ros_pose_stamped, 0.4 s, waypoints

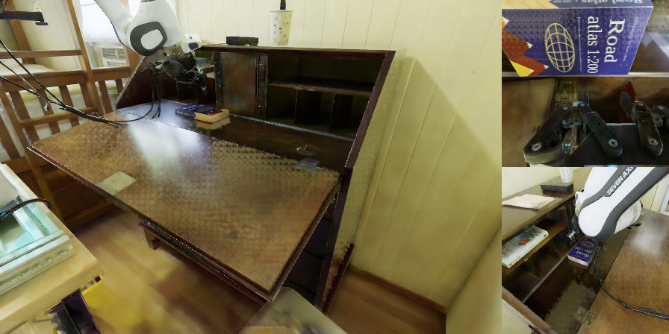R 715 66 84, 50 1 -87, -2 100 0, 51. Camera -9 -693 285, 72 50 -47, 57 -82 1
pose: {position: {x: 0.7154, y: 0.0662, z: 0.0836}, orientation: {x: -0.008, y: 0.966, z: 0.004, w: 0.257}}
gripper: {position: 0.0513}

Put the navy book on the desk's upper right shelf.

pose: {position: {x: 0.7445, y: 0.0682, z: 0.0286}, orientation: {x: -0.005, y: 0.967, z: 0.004, w: 0.254}}
gripper: {position: 0.0396}
